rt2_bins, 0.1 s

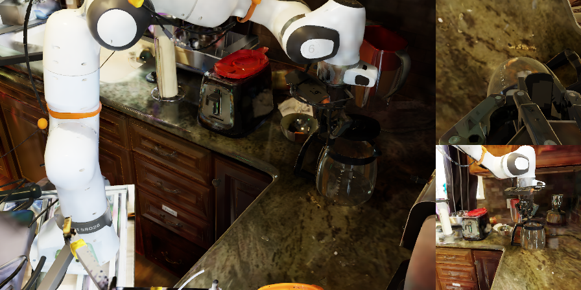R 598 29 208, 0 0 -100, -28 96 1, 31. Camera 202 -937 902, 10 81 -58, 99 -13 0

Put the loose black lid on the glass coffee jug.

0 128 128 122 128 128 128 255
